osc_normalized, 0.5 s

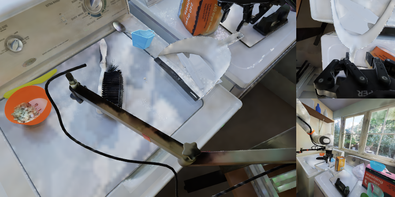R 202 -425 142, -1 0 -100, 50 -86 -1, 46. Camera 566 -62 533, -13 -44 -89, -96 28 0

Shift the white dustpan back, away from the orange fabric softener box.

[-0.017, -0.001, -0.002, 0.001, 0.003, -0.036, -0.11]
